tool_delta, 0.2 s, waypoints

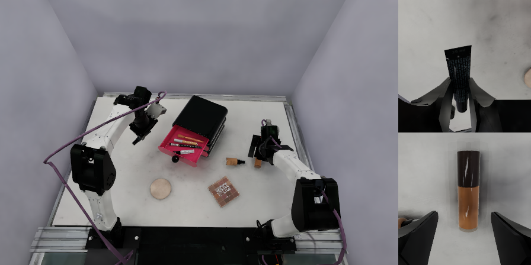R 310 869 449, 15 82 55, 96 0 -27, 66. L -231 789 498, 3 97 24, 80 12 -59, 21. Camera 938, 2 84 55, 100 -3 0

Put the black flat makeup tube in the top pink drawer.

R500500500500500500501 L517528442497505531479
